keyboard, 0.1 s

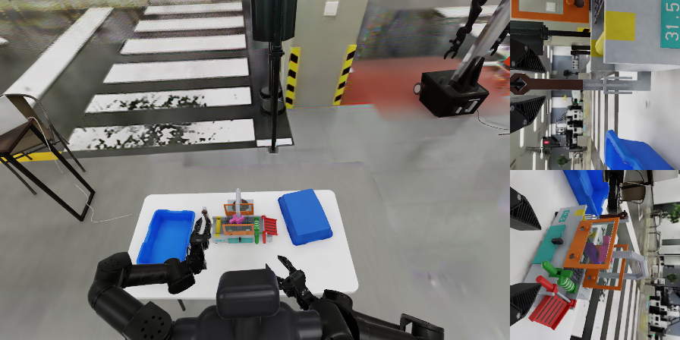R 58 1096 377, -53 32 79, 83 -1 56, 59. L -275 1111 591, -2 27 96, -100 0 -2, 26. Camera 1304, -2 77 64, 100 2 0

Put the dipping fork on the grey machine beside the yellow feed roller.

L> r1 s6
